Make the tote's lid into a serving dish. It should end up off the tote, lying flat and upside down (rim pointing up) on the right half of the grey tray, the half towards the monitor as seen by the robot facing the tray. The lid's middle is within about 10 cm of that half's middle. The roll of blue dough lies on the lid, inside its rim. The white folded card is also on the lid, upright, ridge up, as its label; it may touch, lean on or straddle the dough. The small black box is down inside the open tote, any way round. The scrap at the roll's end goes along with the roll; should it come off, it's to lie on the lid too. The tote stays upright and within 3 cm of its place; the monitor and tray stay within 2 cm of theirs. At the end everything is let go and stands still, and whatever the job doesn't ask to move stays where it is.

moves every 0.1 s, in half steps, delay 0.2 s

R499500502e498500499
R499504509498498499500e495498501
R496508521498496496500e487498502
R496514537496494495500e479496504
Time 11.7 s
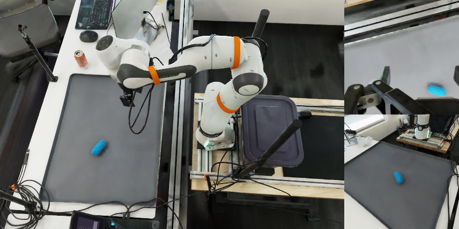C563 R462760404521598495471502404088e566697401

R494520555494492491500e468494506
R494524571490490489500e457494509
R496530587489486487500e449492511
R498532599489484484500e440492515
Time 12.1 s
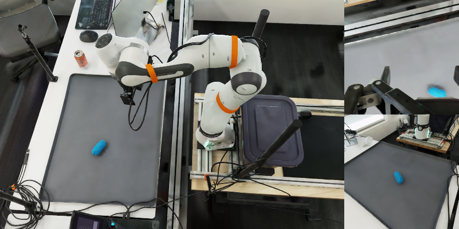C563 R462762408523597493473500404088e565696402

R502534609487482483500e432492519
R505536618484482481500e425494522
R512538627481482481500e418496527
R519540634479480480500e413500531
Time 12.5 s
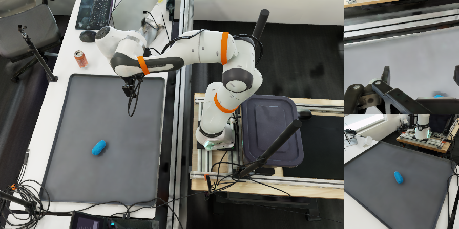C563 R463769421530595489480495402088e558696404

R530544640476480481500e410502536
R541546644473480479500e408506543
R553550647470480480500e405510548
R566552650468480480500e407516553
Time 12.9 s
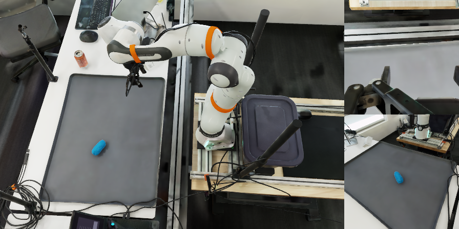C563 R467777440539590481488485402088e549695408

R579552651465480481500e406520558
R593552648464482483500e409526561
R605550643461484483500e413530566
R616546636459484487500e418536569
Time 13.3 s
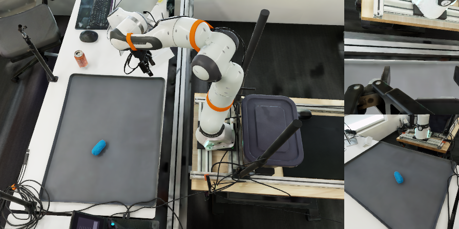C563 R479787462548583471495469405088e538697415

R627542629456486487500e422540574
R640538620455488489500e427544577
R648532611454490491500e433548579
R654526601455490494500e439552580
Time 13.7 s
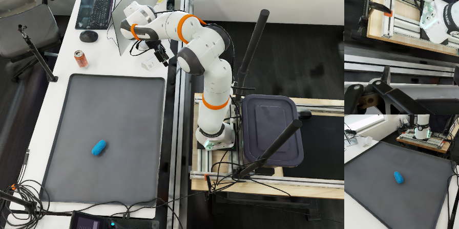C563 R498796481554573458499450413088e529701424

R659520590454492495500e444556581
R661512577453494497500e450560582
R661504566453496497500e457562582
R659496555453498500500e463564580
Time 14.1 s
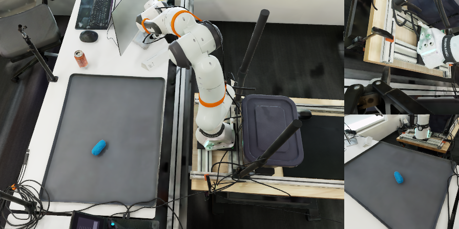C563 R523802494557560445501432427088e522707434

R655490545455500501500e468566579
R650484538457502502500e474568578
R644478529456504503500e479568574
R635472521457506505500e484568572
